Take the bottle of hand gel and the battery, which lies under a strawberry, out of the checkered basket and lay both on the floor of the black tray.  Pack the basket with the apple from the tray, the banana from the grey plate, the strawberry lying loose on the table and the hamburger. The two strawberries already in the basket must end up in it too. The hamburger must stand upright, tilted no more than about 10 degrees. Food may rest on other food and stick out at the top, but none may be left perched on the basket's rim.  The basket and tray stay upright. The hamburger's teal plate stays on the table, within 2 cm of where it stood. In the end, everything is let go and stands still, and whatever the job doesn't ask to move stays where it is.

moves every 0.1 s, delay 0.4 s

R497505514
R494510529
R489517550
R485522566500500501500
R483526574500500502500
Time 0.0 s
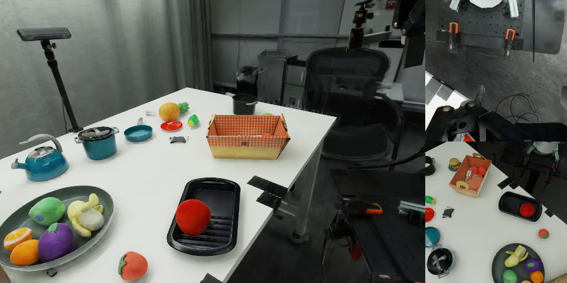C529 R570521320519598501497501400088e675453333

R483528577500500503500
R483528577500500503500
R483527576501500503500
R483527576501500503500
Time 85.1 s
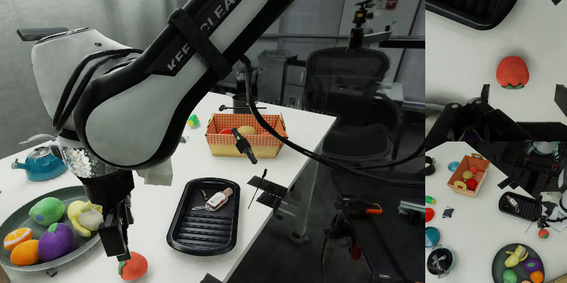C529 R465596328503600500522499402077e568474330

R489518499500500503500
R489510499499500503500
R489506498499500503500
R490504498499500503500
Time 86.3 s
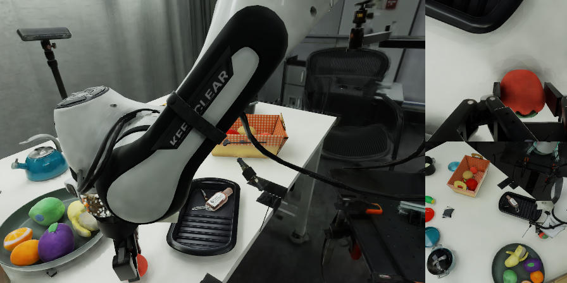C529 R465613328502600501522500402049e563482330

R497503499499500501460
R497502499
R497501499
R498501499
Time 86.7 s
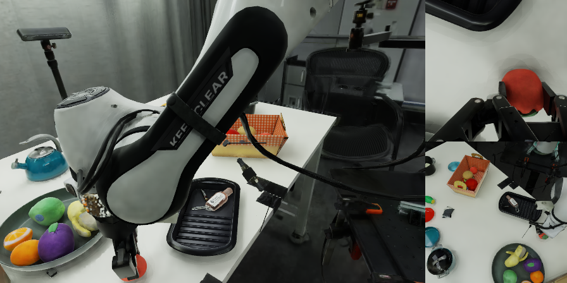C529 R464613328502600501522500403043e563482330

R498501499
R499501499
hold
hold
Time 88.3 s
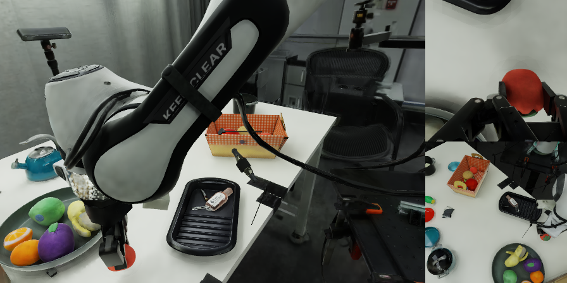C529 R460603329498600499520500402043e565478331

R568461564504529491490
R569468565504529491490
R570475566504529492490
R571479566505530492490
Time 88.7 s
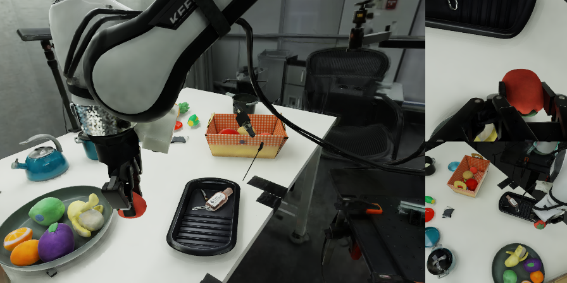C529 R468582346504600503493503400043e574467334

R571483566505530491490
R571486565505529491490
R570489565505529491490
R569491564505529491490
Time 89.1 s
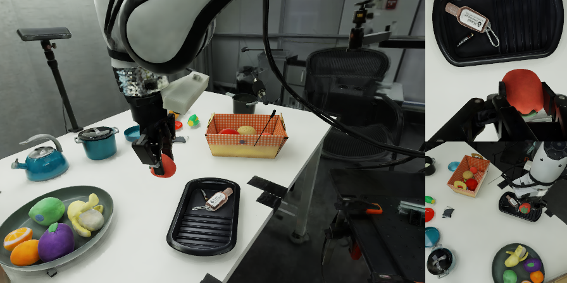C529 R480576364509600503470506405043e581461338

R568493564504529491490
R568494563504529492490
R567494562504529492490
R566494561504529491490
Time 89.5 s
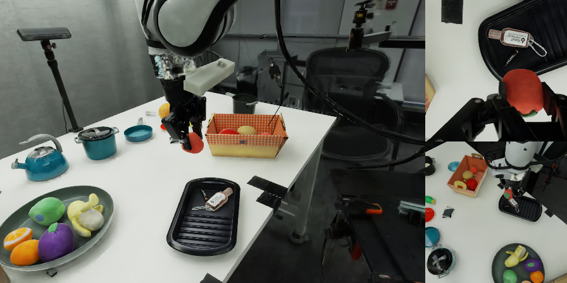C529 R496574388516599503442512419043e585457344

R565495560504529491490
R563496560504529491490
R561501560504529491490
R560504560503530491490
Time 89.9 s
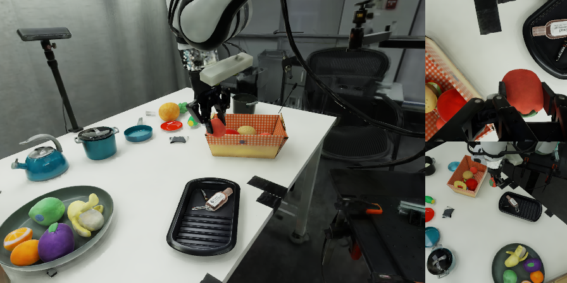C529 R511575409521598501423517439043e587457349

R557518553503530490490
R555530545502530491490
R548548526502530491490
R542561512502530492490
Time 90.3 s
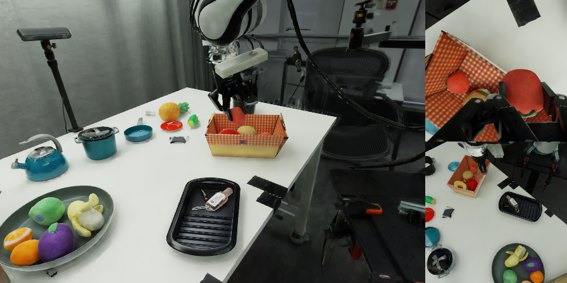C529 R525575427525597499411522459043e588458354

R531562500503526493490
R525558493503522494490
R520545489502515496490
R517533488501510497490
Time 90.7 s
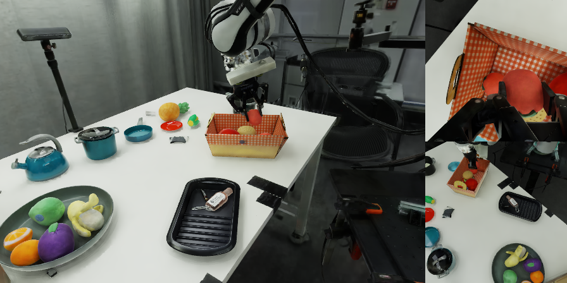C529 R540585441530595494405529485043e584463361

R515521489500507499490
R515514490500506499490
R514507492500505500490
R512501493499505500490
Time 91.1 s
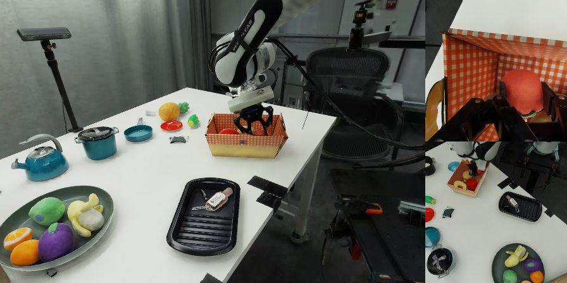C529 R545606440534594491406534503043e576472365

R512497493499505499514
R512496493499504499513
R511496493499504499513
R511496493499504499507
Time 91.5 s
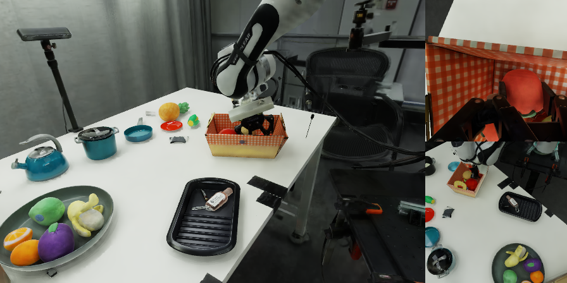C529 R546610440533594492406534504043e574475365

R509495493499504500500
R506494494
R504494494
R501494495
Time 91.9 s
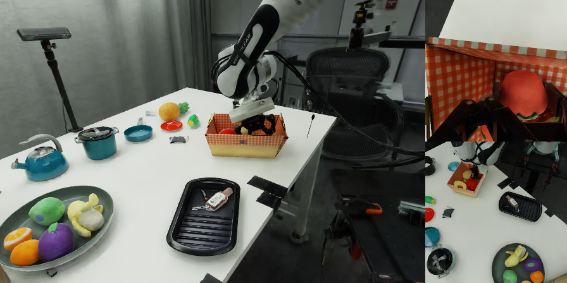C529 R547611439534594491406534505056e574475365

R500496497
R500498498
hold
hold
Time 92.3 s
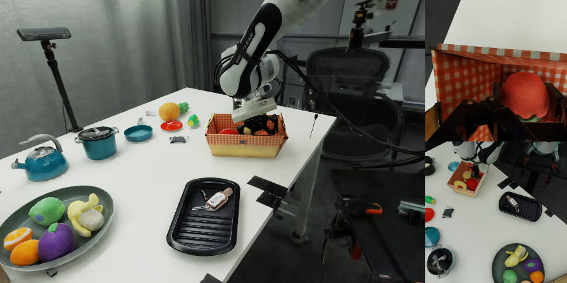C529 R549610438534594490406534508055e575474365

hold
R500501502
R500501502
R500501502
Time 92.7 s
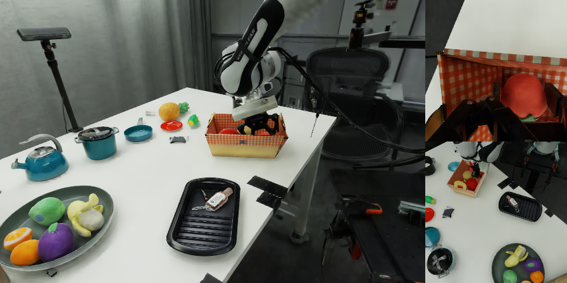C529 R549609437533594489406534508055e576472365

R500501502
R500501502
R500501502
R500501502
R500501502
R500501502
R500501502
R500501502
R495492502
R491482502
R485466502
R481453501
R472437496
R465427492
R454430482501498500514
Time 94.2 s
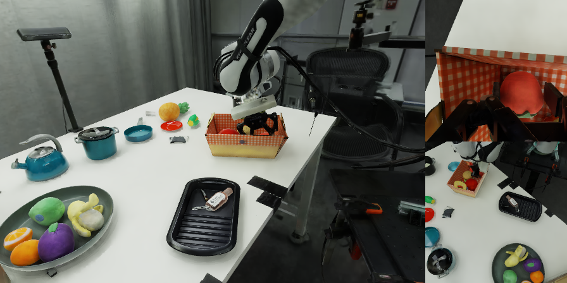C529 R548608438533594490406534508055e576472365

R446437473501495502514
R439457463502490505512
R436473455503486507500
R436488450504483509500
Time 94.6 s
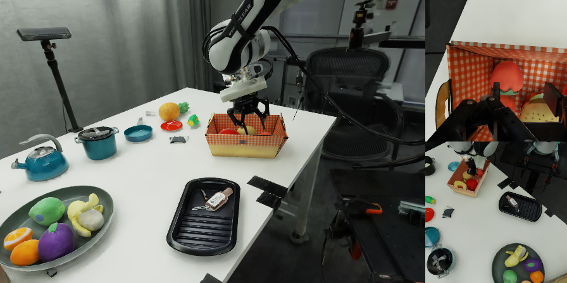C529 R538592438532594489406533507056e579469363

R435497449505481510500
R435501450505480512500
R437502450505480512500
R438502451505479513500
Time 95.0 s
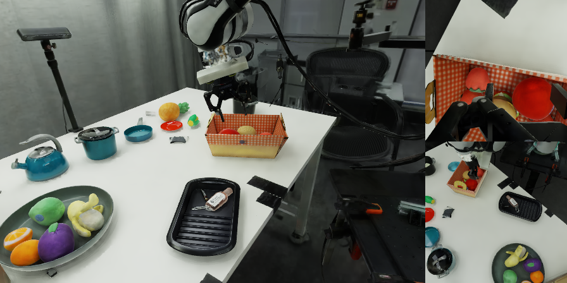C529 R516579427526596495404526496069e579465357

R439503451505479513500
R439503451504478513500
R438505451505478513500
R437506452505478512500
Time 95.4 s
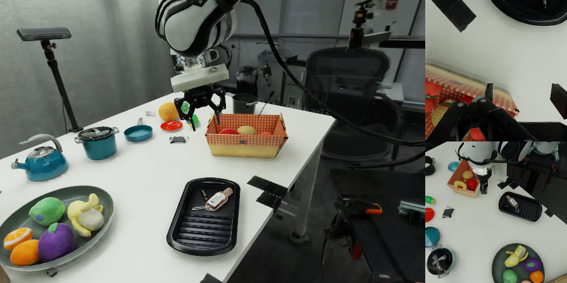C529 R497579413516599503403516481069e578465351

R434507453505478512500
R432507453506478512500
R430507454506478513500
R429508454506478513500
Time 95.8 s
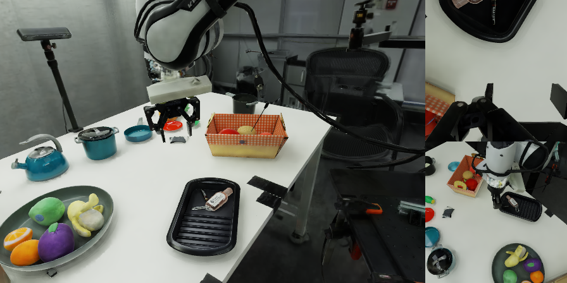C529 R478580397501600508407504462069e576466346

R428508453506478513500
R431508456506479512500
R434508457506480511500
R444508465506483510500
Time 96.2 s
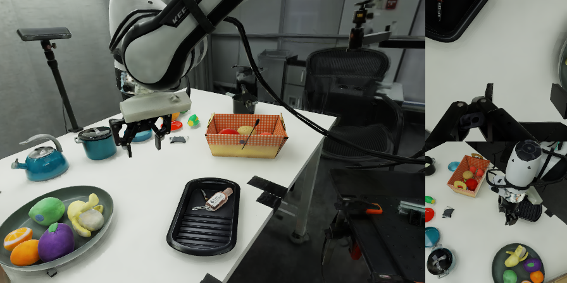C529 R458581382486599510417494444069e571470343

R451507471506486509500
R467505482505490506500
R479503491504493504500
R487501496503495502500
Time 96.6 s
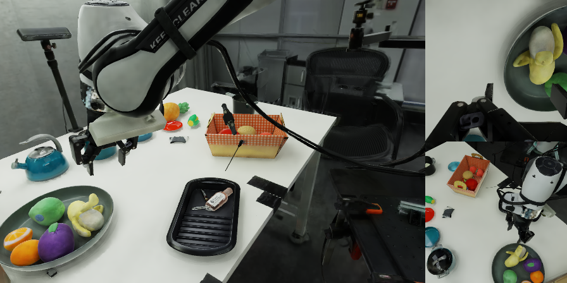C529 R438583366471595509432487428069e565478340

R491499498502496502500
R493499499502497502500
R495500499502497501500
R496501499
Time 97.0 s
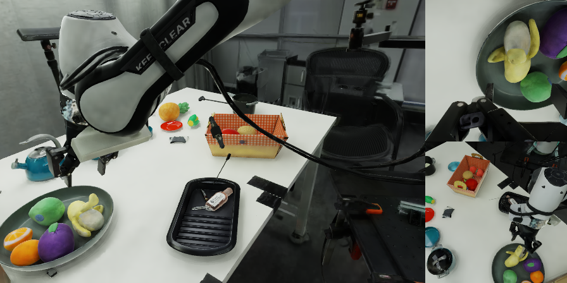C529 R431585362467594509437486424069e562483339

R497501499
R498501499
hold
hold
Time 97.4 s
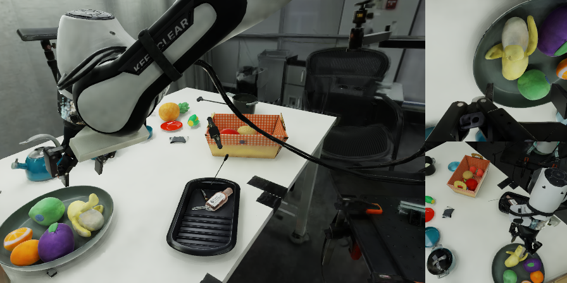C529 R430584362466594510438486423069e562484339

hold
hold
hold
hold
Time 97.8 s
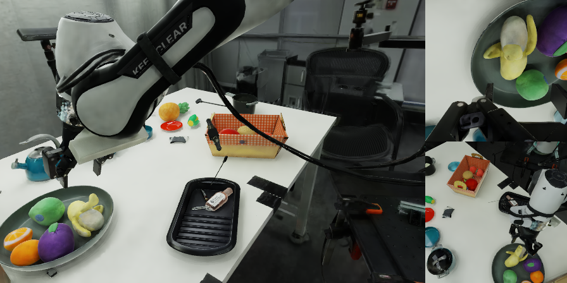C529 R430585362466593510440486422069e561485338

hold
hold
hold
R496512500
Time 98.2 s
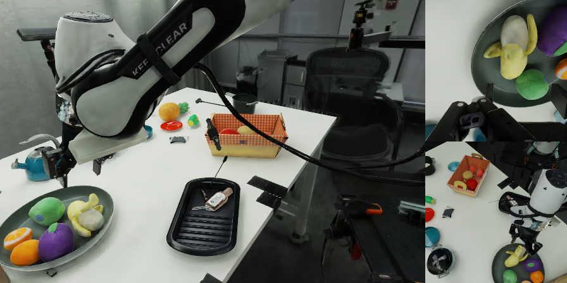C529 R430585362466593510440487421069e561485338

R491523501500501500500
R484540503500502500500
R477552505
R474555507499503501500
R473553508499503502500
R475544508499502502500
R477534508498502503500
R480525507498502502500
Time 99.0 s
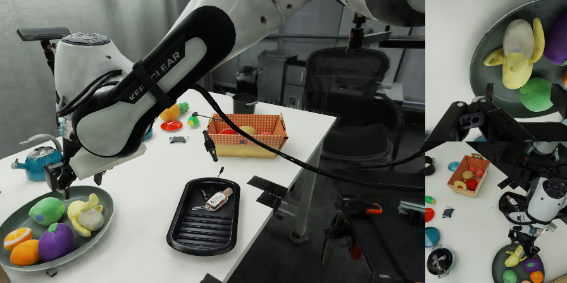C529 R428595362467594511439488421069e558492338

R483519506497502502500
R487511504497502501500
R492506503497503501500
R495502502497503500500
